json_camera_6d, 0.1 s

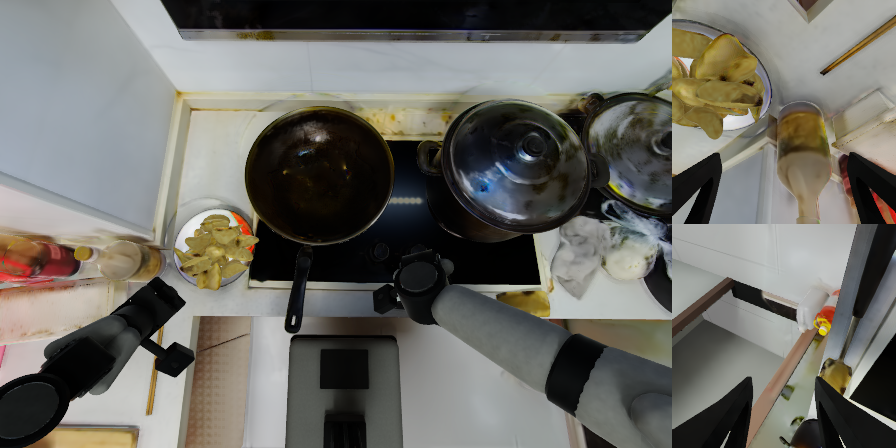R 206 173 568, 42 65 63, 3 -70 71, 40. L -338 154 544, -24 -1 97, -71 68 -17, 80. Camera 763, 0 -25 -97
{"right": {"position": [0.206, 0.173, 0.568], "rotation": [-0.907, 0.280, 0.314, 0.030, -0.702, 0.711], "gripper": 0.040}, "left": {"position": [-0.338, 0.154, 0.544], "rotation": [0.660, 0.733, 0.167, -0.713, 0.680, -0.171], "gripper": 0.080}}

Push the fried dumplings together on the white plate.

{"right": {"position": [0.206, 0.172, 0.567], "rotation": [-0.907, 0.279, 0.314, 0.030, -0.703, 0.711], "gripper": 0.040}, "left": {"position": [-0.338, 0.161, 0.540], "rotation": [0.623, 0.762, 0.178, -0.743, 0.648, -0.169], "gripper": 0.080}}
